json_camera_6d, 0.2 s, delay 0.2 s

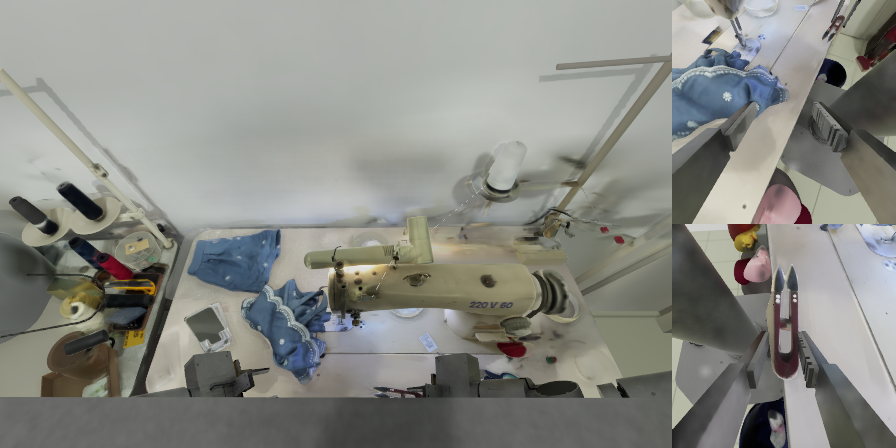R 168 379 698, -63 39 67, 13 -80 58, 24. L -140 329 654, 66 18 73, 41 72 -56, 51. Base. Camera 823, -4 -60 -80
{"right": {"position": [0.168, 0.379, 0.698], "rotation": [-0.765, -0.458, -0.454, 0.133, -0.801, 0.584], "gripper": 0.024}, "left": {"position": [-0.140, 0.329, 0.654], "rotation": [0.624, -0.668, -0.406, 0.411, 0.722, -0.556], "gripper": 0.051}, "base": [0.000, 0.000, 0.000]}

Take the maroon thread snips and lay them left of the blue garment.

{"right": {"position": [0.095, 0.330, 0.677], "rotation": [-0.767, -0.459, -0.449, 0.138, -0.800, 0.583], "gripper": 0.000}, "left": {"position": [-0.084, 0.296, 0.648], "rotation": [0.703, -0.475, -0.529, 0.093, 0.799, -0.594], "gripper": 0.050}, "base": [0.000, 0.000, 0.000]}
